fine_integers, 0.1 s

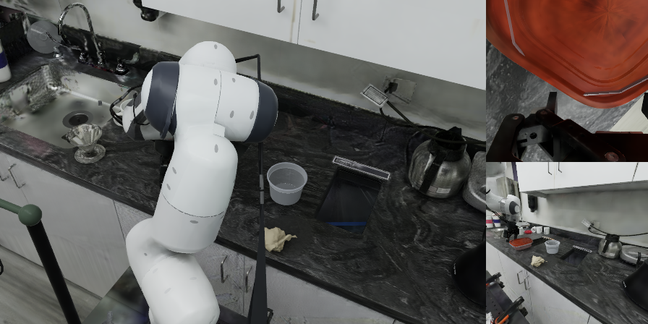R 382 304 46, -16 9 -98, -86 -51 9, 88. Camera -344 -322 986, 65 33 -68, 46 -89 0
38179,30393,4640,-27115,15589,2931,8787

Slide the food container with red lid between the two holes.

39344,29024,4547,-27140,15393,2974,8820
